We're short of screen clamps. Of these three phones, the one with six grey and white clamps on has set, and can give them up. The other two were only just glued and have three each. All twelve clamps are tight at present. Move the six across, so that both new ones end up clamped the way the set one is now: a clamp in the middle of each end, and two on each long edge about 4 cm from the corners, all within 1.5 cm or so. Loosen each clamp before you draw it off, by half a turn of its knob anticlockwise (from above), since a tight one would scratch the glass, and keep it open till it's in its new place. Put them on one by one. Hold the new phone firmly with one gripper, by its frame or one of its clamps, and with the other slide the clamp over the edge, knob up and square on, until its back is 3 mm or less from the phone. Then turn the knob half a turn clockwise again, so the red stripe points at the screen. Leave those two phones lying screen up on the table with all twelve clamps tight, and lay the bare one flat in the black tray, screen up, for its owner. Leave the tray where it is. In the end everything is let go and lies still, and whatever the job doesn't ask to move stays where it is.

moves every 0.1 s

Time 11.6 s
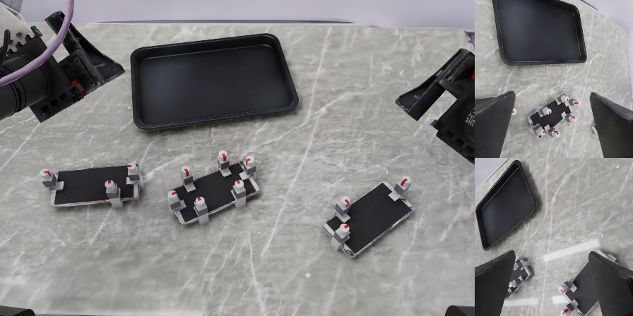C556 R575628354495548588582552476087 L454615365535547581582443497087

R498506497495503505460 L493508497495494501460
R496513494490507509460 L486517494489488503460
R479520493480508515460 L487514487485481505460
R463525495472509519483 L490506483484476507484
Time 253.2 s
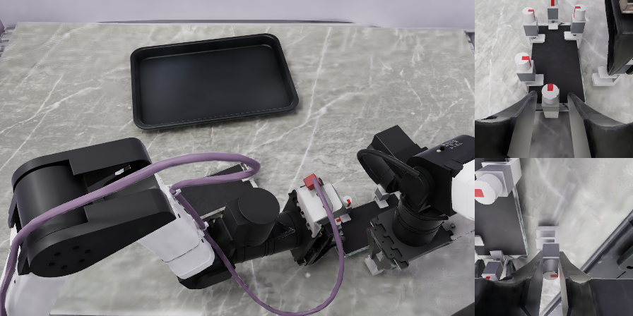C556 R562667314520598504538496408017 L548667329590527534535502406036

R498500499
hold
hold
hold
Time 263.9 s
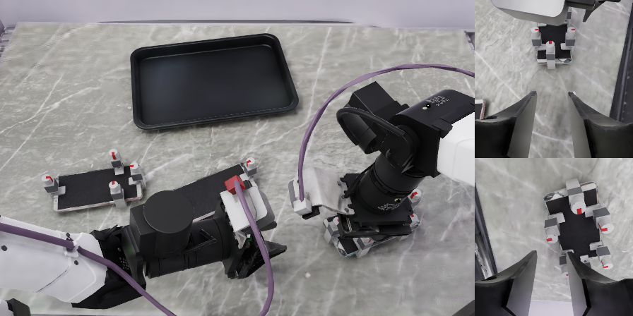C556 R558655325480598502487496599036 L521650317590528534535503406036

R496518506502499501500
R498522502500499500500
R501520500498500499500
R501517499
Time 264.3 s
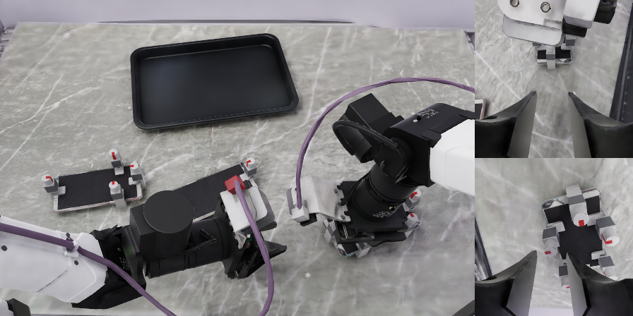C556 R558661325480598501487496599036 L521650317590528534535503406036

R500510500
R500506500
R500503501
R500502500
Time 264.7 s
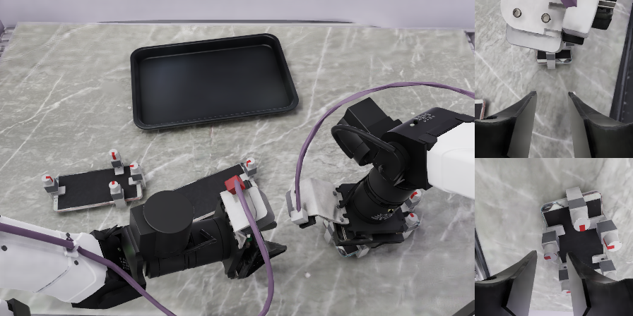C556 R558662325480598502487496599036 L521650317590528534535503406036

R501502500
R501502499
R501502499
R500502499
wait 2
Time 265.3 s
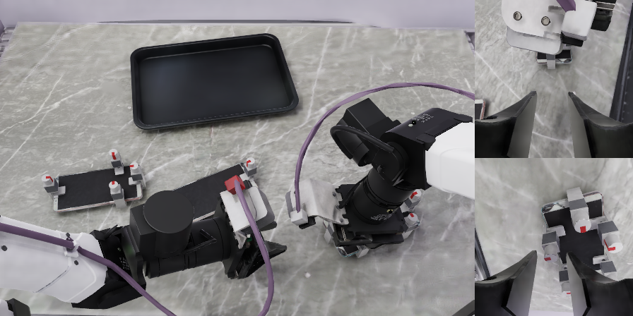C556 R558663325480598501486496599036 L521650317590528534535503406036

hold
hold
hold
R500500500499500500473
R500500500499500500473
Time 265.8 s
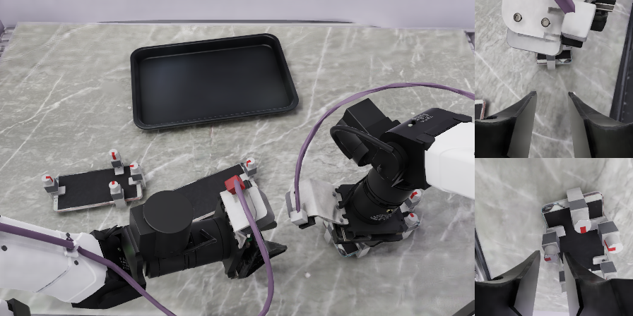C556 R558663325480598501486497599021 L521650317590528534535503406036

R499500501500500500480
R499499502501499500495
R498501506502504500500
R498502510504510501500
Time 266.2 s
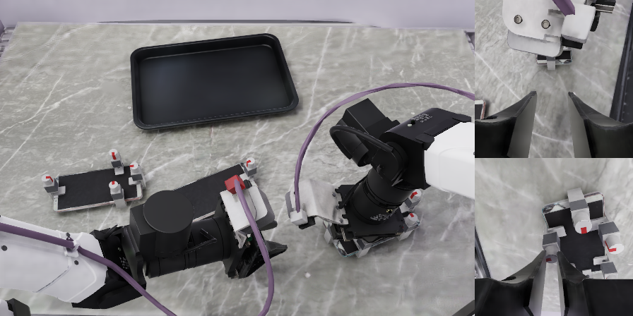C556 R558663325480598501487497599014 L522650317590528534535503406036

R500506510503524500504
R502511510503538499500
R502510510503554500500
R503510510502567500500
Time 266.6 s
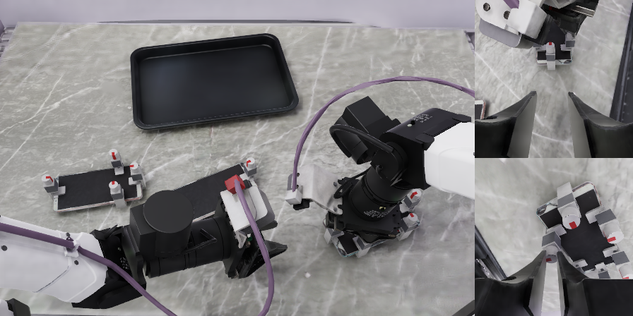C556 R558663325482598507518497598014 L522650317590528534535503406036

R505511508502578500500
R506511506501585499500
R508511503500590498500
R510511501500592498500
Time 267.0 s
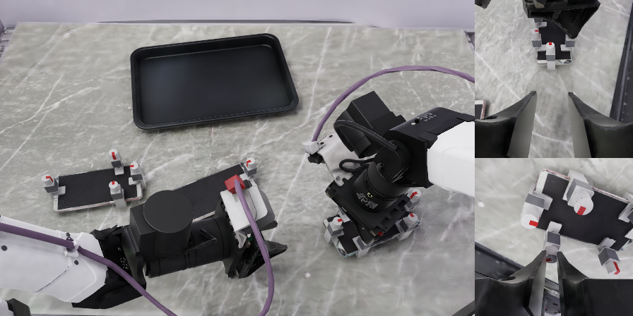C556 R559663324491598518579496561014 L522650317590528534535503406036

R511511499499593498500
R511511497499594498500
R510511496499594498500
R510511495498595498500
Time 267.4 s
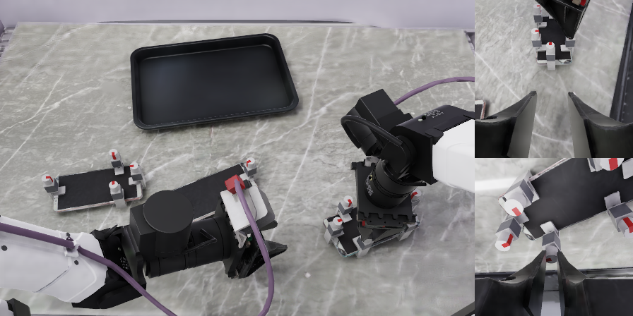C556 R559663324507598519599496484014 L522650317590528534535503406036

R508511493497594499500
R505511492497594500500
R502511491496587500500
R499511490495580501500
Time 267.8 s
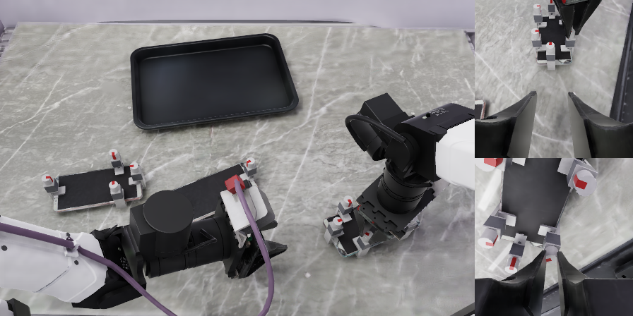C556 R558663323518598509559497419014 L522650317590528534535503406036

R499511492496564501500
R498511493496548500500
R499510495496531500500
R500509496497519499500
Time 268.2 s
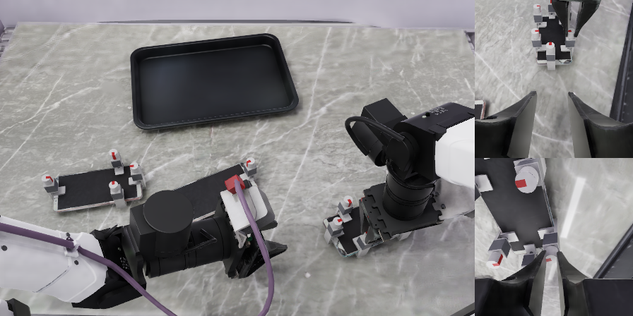C556 R558663323520598501519497402014 L522650317590528534535503406036

R500507497498511499500
R501505498498507499500
R500502500499505499500
R499499501500504500500
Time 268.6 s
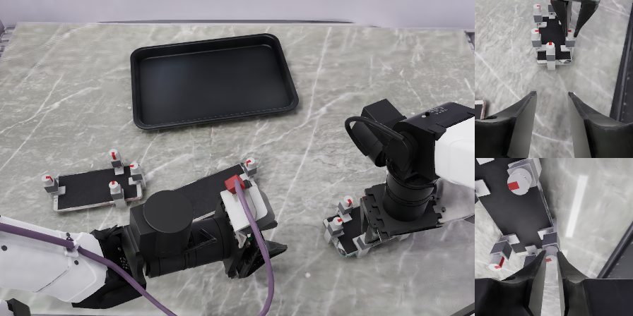C556 R558663323520598499514497401014 L522650317590528534535503406036

R499499502500504500500
R499499501500503500500
hold
R499499502
R499499502
R499499502
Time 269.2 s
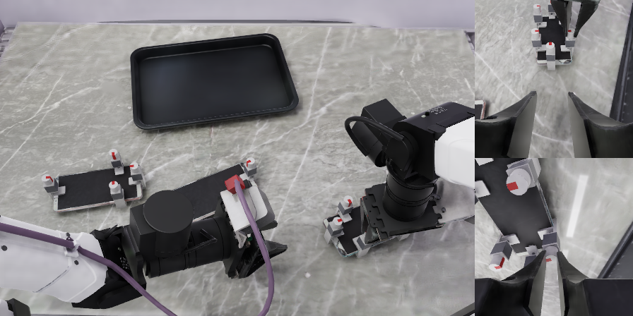C556 R558663323520598499513496401014 L522650317590528534535503406036

R499499502
hold
hold
hold
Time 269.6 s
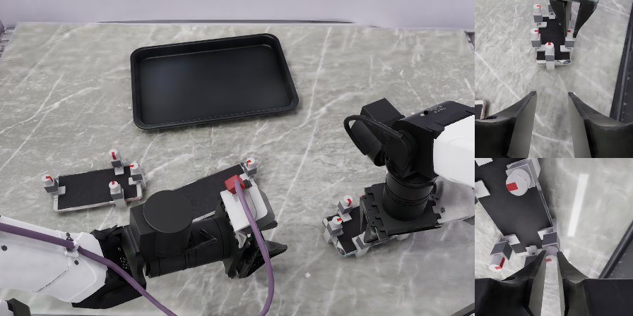C556 R558663323519598498511496401014 L522650317590528534535503406036

hold
hold
R500499501500500499523 L488522498501502513500
R500499501500500499523 L477544496503504526500
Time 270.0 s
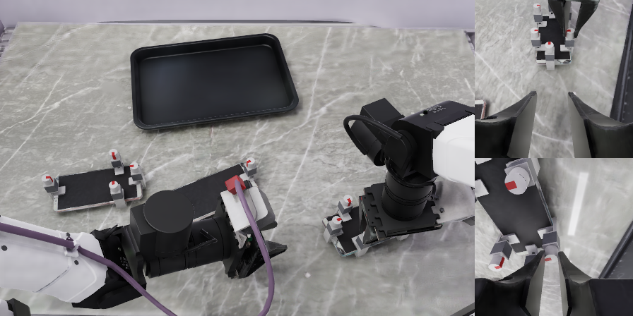C556 R557663323519598498511496401026 L521651317589530534534505406036

R501499500500500499519 L463547497509508540500
R503499499 L451540500515512549500
R504497496499498498500 L446517506521519553500
R506496493498497497500 L443504509523524555500
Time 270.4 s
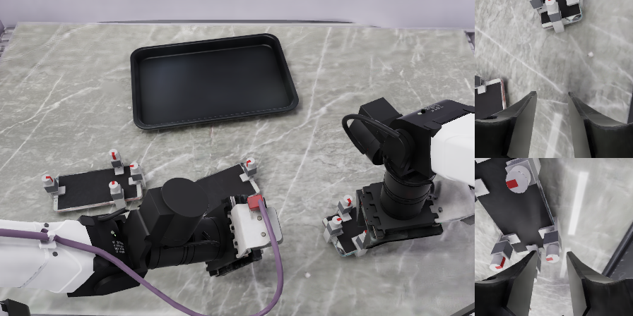C556 R557663324519598498510496401036 L514655319577554533519530407036

R501487500502490499500 L439507509520530559500
R497480508505483501500 L433514506516535562500
R488474522514467502500 L429519503509540562500
R481471532522455503500 L429520501503543560500
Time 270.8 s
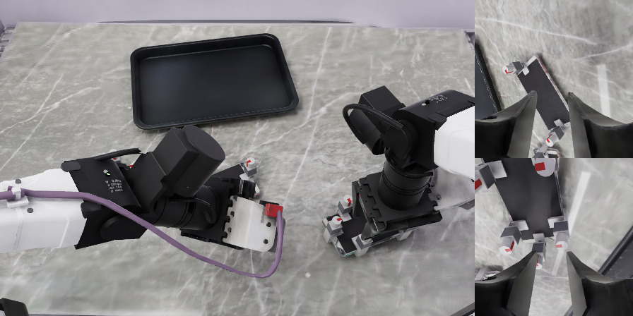C556 R555659326516599505525501403036 L504650327555578531476550417036

R475476537530443500500 L431519498495546556500
R471479542536436497500 L433516495488549552500
R470482546542434491500 L440512498483546542500
R470485547546435486500 L447509501479542535500
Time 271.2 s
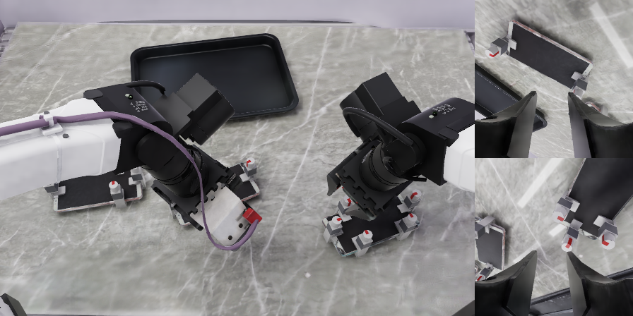C556 R547654333503594535567524430036 L492651334528594518434533432036

R471483548550440480500 L455512500478532525500
R469477552555444478500 L463514498479525519500
R469476549556451476500 L471514487482517513500
R470477544555457475500 L478512480484512510500
